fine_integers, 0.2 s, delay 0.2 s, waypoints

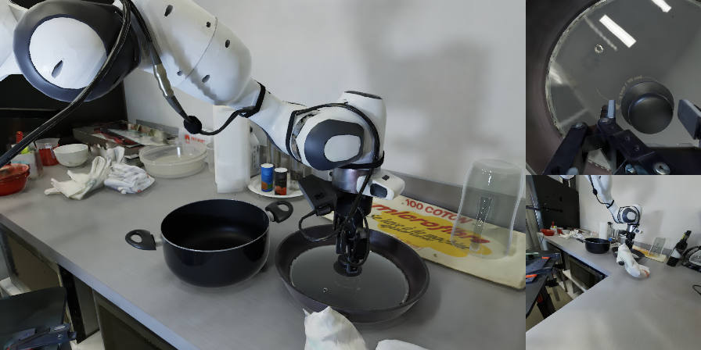R 745 13 61, -2 0 -100, 27 96 -1, 67. Camera 329 -525 499, 36 86 -35, 92 -39 0
74511,1292,6063,-4190,-30925,103,6736

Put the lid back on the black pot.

75404,1351,5663,-4289,-31126,64,2710
